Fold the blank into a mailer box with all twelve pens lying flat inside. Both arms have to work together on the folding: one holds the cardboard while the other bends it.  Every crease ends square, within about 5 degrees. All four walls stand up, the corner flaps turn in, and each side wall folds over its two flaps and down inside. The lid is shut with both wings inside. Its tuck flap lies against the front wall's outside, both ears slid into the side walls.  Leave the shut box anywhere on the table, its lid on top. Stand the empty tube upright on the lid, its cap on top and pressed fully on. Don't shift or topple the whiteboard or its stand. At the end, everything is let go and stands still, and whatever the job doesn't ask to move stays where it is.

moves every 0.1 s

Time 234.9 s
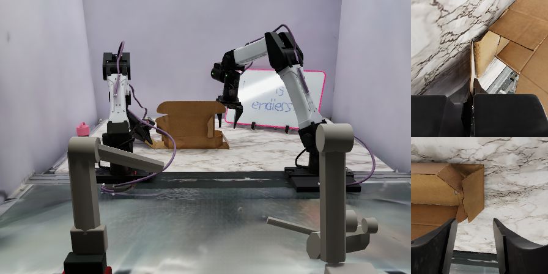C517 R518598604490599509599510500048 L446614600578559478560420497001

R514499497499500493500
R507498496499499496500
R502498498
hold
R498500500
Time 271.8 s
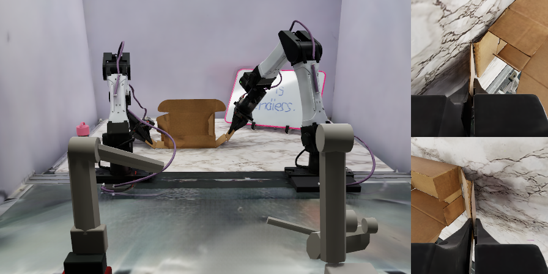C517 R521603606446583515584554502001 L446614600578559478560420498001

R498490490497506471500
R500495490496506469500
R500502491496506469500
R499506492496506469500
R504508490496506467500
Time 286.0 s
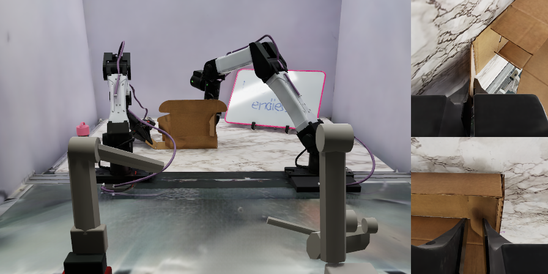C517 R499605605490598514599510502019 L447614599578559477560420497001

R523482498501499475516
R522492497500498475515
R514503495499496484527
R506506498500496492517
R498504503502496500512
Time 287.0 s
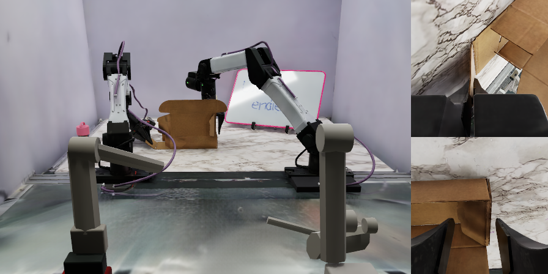C517 R501606607503599516600496504055 L447614599577559477560420497001

R506488499502499503500
R507489499501500503500
R507491500
R505492501
R503491501
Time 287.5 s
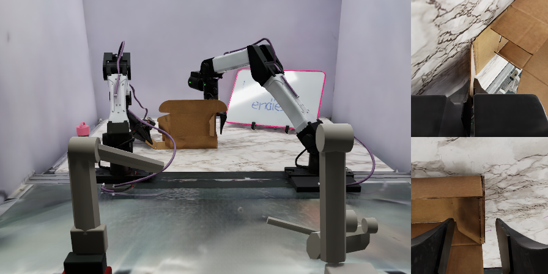C517 R503606606502599516600497503055 L447614599577559477560420497001

R502490501
R501490501
R501490501
R501493501
R502498500
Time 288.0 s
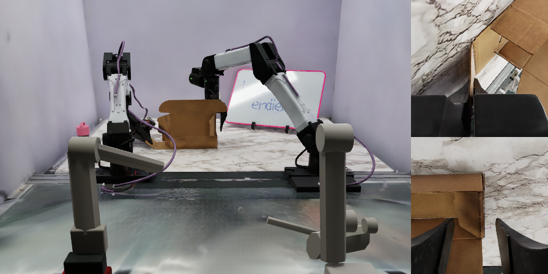C517 R503602606500598518600499504055 L447614599577559477560420497001

R502502500
R501504499
R500503500
R500503500
R500503500
R500503500
R500502500
R500503500
R500503500
R492509504501499505500
R486514508503498510500
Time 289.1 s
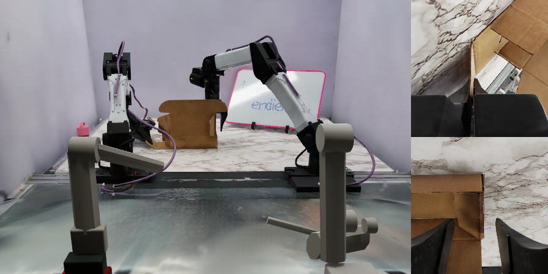C517 R503604606499598517600500504055 L447614599577559477560420497001

R485514508503498511500
R493510507503499507500
R497501507504500504500
R502500505503500501500
R505499502
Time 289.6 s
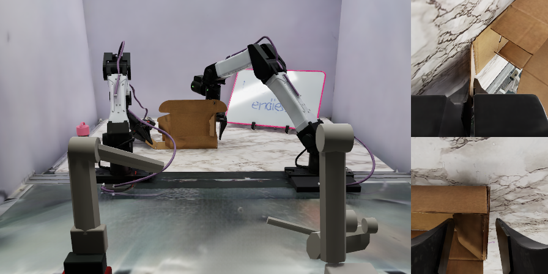C517 R502611607495599516600504505055 L447614599577559477560420497001

R506498502502500500487
R506499502502500500487
R504496503503500501490
R504493502503500500487
R505491501502501500488
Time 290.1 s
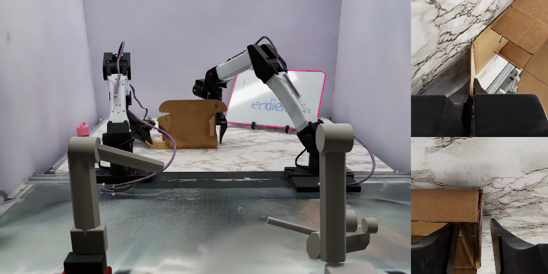C517 R505614606496599515600503505036 L447614599577559477560420497001

R504489502502501500479
R504489501502501500487
R504490501502501500491
R503490500
R503490501
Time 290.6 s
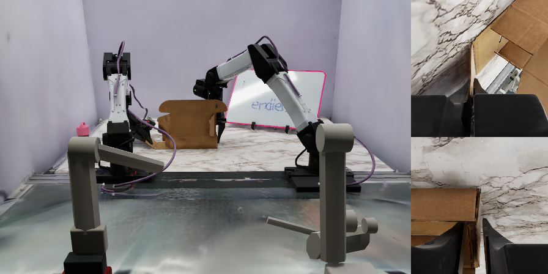C517 R505614606497599515600503505020 L447614599577559477560420497001

R502490501
R502490501
R502493501
R502498501
R503502500
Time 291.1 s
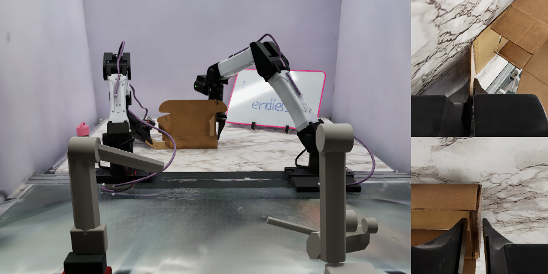C517 R505611606495598518600504505020 L447614599577559477560420497001

R503504499
R502504499
R502503498
R501503499
R501503498
R501503499
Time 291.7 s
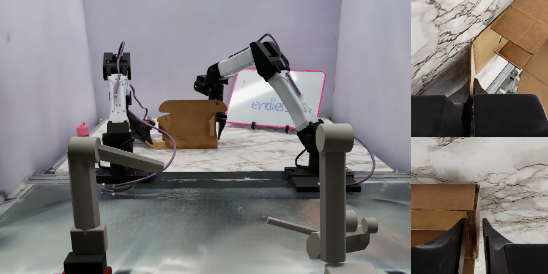C517 R506611606496598518600503505020 L447614599577559477560420497001

R500503499
R500503499
R500503499
R500503500
R500503500
R500503500
R500503500
R500503500499500499481
R500502500499500499481
R500503500499500499488
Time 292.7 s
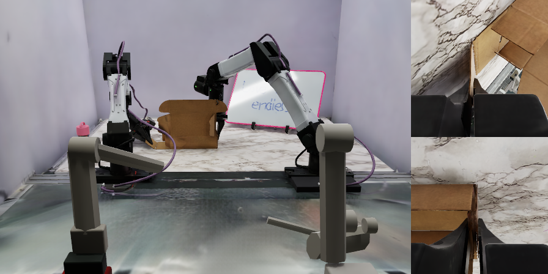C517 R506611606497598518600502504008 L447614599577559477560420497001

R498502500499500501493
R497502500499500501493
R498502500499500501493
R498504500
R498505499
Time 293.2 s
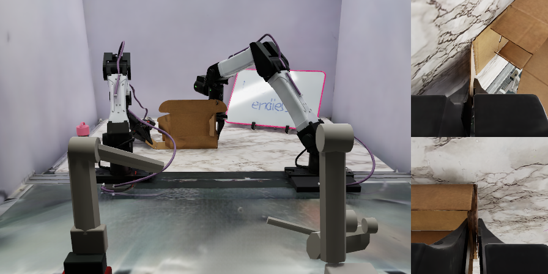C517 R506611606497598517600502504008 L447614599577559477560420497001

R498505499
R498505500
R498505500
R498505500
R498505499
R498505499
R498505500
R498505500
R498505500
R499505500
R499505500
R498505500
R498505500
R498505500 L500500500500500500518
R499505500 L500500500500500500518
R498505500 L500500500500500500516
R498505500 L501498497
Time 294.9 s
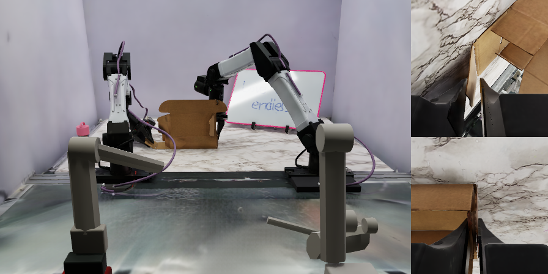C517 R506611606497598517600502504008 L446614600577559478560420495017

R498505500 L501498497
R498504500 L501498497
R498505500 L501499497
R498505500 L492490493496502500500
R499505500 L484482489495504500500
R498505500 L478476495497503501500
R498505500 L474471502498498501500
R498504500 L479476514499491505500
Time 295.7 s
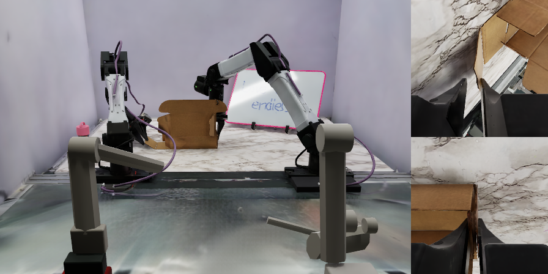C517 R506611606497598517600502504008 L440611601574564478563423491018

R499505500 L486483522499486510500
R499505500 L494486524501484513500
R499505500 L497485527505484514500
R499505500 L501482531509487516482
R498505500 L507479532511491517482
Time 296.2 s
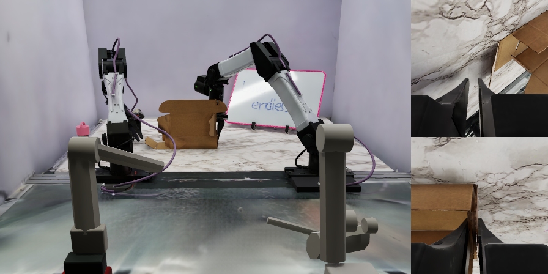C517 R506611606497598517600502504008 L435611610564576491576435496006

R498505500 L515484534511495517489
R499505500 L520489535511497517500
R499505500 L525492534512500515500
R499505500 L529492534514502514500
R499505500 L533493530515503512500
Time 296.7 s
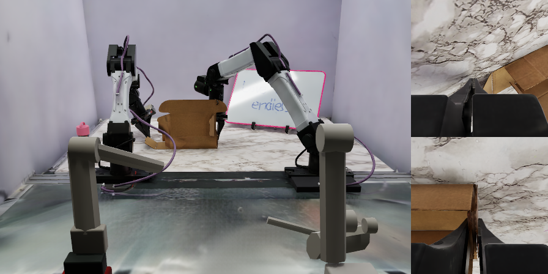C517 R506611606497598517600502504008 L444613619547588498587453485000

R499505500 L534493527515503509500
R499505500 L531493524514502507500
R499505500 L525491512509501503500
R498505500 L519488501504500500500
R498505500 L516488494501500498500
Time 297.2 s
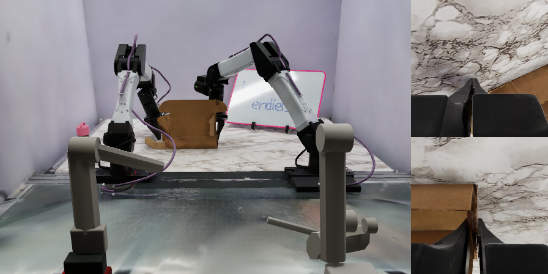C517 R506611606497598517600502504008 L453615623539592504589463475000

R499505500 L515488491
R498505500 L516489489499500497500
R499505500 L516489489498500497500
R499505500 L516489489498501496500
R499505500 L516489488498501496500
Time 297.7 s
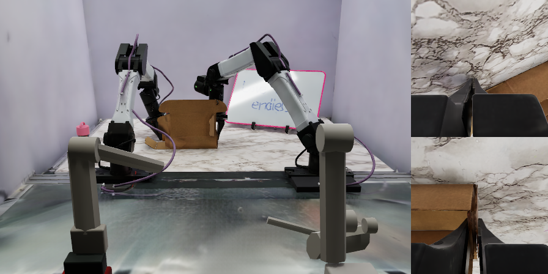C517 R506611606497598517600502504008 L456615622539592503589463473000

R499505500 L515490488497500496500
R499505500 L514490488497500496500
R499505500 L513489490498500496500
R499505500 L512489491498499496500
R499505500 L511489491498499496500
R499505500 L511490491498499496500
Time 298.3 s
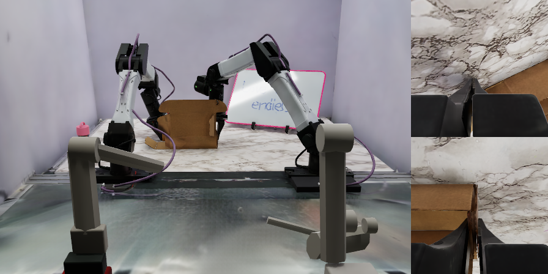C517 R506611606497598517600502504008 L457615621539592502589463473000

R499505500 L511489491498499496500
R499505500 L511490493498499496500
R499505500 L508490496499499497500
R498505500 L504491500
R499505500 L501493500
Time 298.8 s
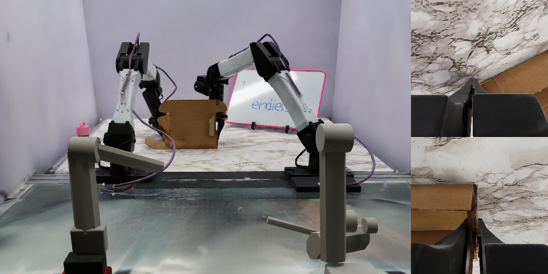C517 R506611606497598517600502504008 L460613619542591500587460473000

R499505500 L499496501
R499505500 L498498502
R499505500 L498500502
R499505500 L498500502
R499505500 L498500503
R499505500 L498500503
R499505500 L499500503
R499505500 L499500502
R499505500 L500500502
R499505500 L500500502
R499505500 L500500502
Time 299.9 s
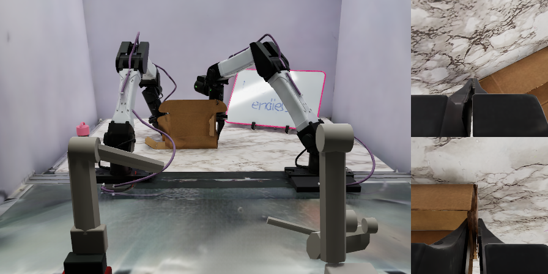C517 R506611606497598517600502504008 L460612619542591500587459474000

R499504500
R498504500
R499505500
R499505500 L499502500
R499505500 L500503499501499500500
R499505500 L502503498503499500500
R499505500 L501503491502498500500
R499505500 L499502485500497500500
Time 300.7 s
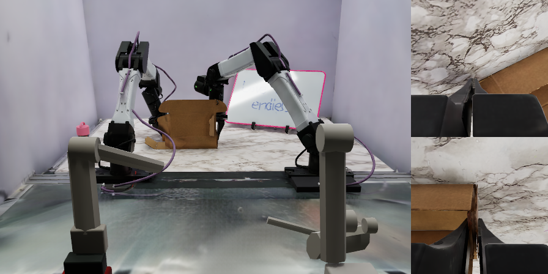C517 R506611606497599517600502504008 L460613617543591501588459474000

R499505500 L499500486500492500500
R499505500 L499499490501488500500
R499505500 L502501490500485500500
R499504500 L503501490499483501500
R499505500 L505502491498484501500
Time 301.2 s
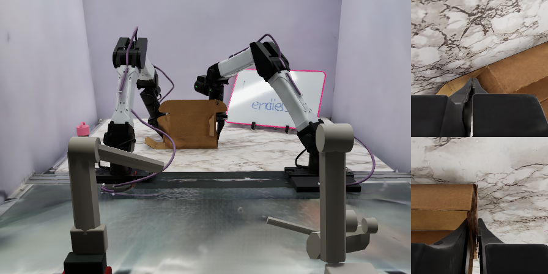C517 R506611606497599517600502504008 L460612612543590504590458487000

R499505500 L505502491498485501500
R499505500 L507502491498490501500
R499505500 L508503491498493501500
R499505500 L509503491498496501500
R499505500 L508503490497498501500
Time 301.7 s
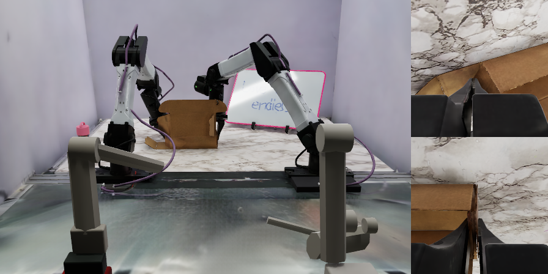C517 R506611606497599517600502504008 L462612610542590506591458498000

R499505500 L506503492
R499504500 L504503494500501501500
R499505500 L502503494
R499505500 L502503494
R499505500 L492502491500504501500
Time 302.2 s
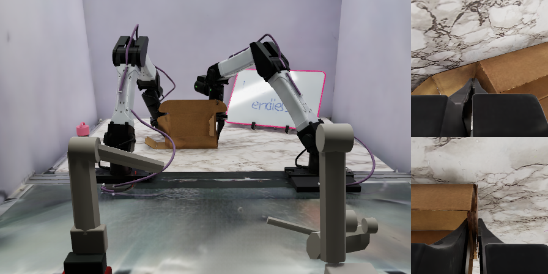C517 R506611606497599517600503504008 L463612609542591505591458499000

R499505500 L483502489500506501500
R499505500 L477502488502504501500
R499505500 L474502487504502501500
R499505500 L480502479502498501500
R499505500 L489501476502497501500
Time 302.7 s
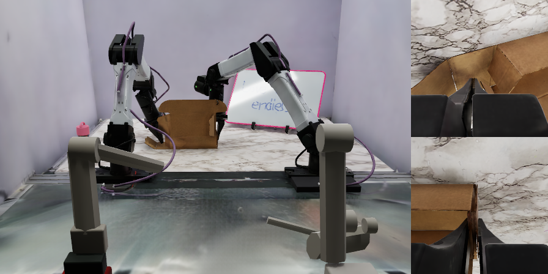C517 R506611606497599517600503504008 L457612603542591505591458497000

R499505500 L502502477
R499504500 L508503479501497501500
R499505500 L511504490500498501500
R499505500 L513504497498500501500
R499505500 L511504504
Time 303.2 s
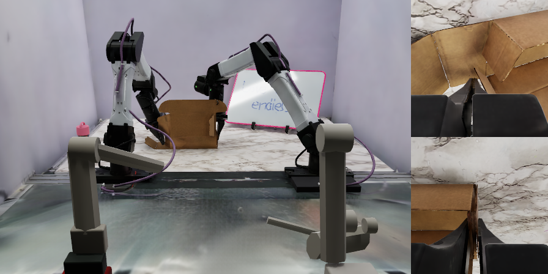C517 R506611606497599517600503504008 L460611597542591506591458498000

R499505500 L509504507
R498505500 L508505507
R498505500 L507508504
R499505500 L506510501497500501500
R499505500 L504510500
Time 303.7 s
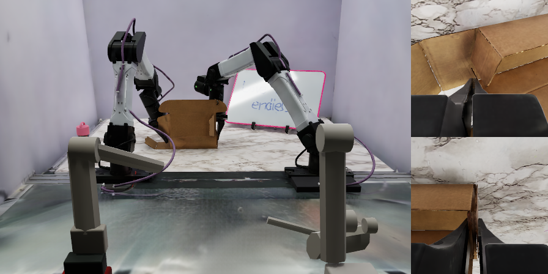C517 R506611606497599517600503504008 L463610599542590506591458497000

R498504500 L502509501
R498505500 L501508501
R498505500 L495503498497503499500
R499505500 L488497494496506497500
R498505500 L478488492493503502540
R498505500 L470481490490499507540
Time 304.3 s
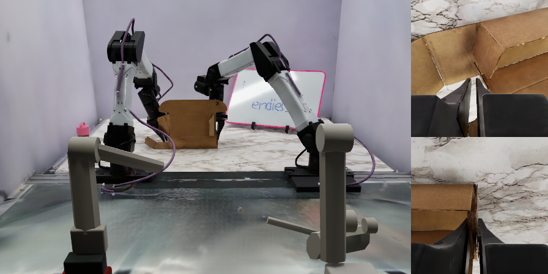C517 R506611606497599517600503504008 L460608598542591504591458497022

R498505500 L478472502497498507534
R498505500 L488466513505498505500
R498505500 L495474511506499503500
R498505500 L497483507505500502500
R498504500 L497494501
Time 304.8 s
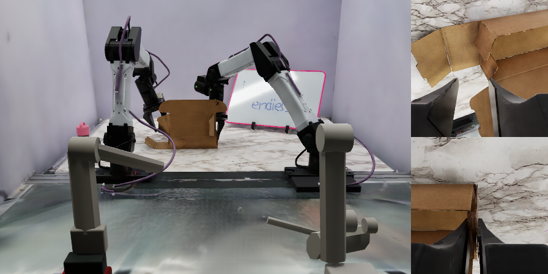C517 R506611606497599517600503504008 L458598602539592509592461497040

R498505500 L496501499
R498504500 L496502499
R498505500 L496502500
R498505500 L497501500
R498504500 L498501500
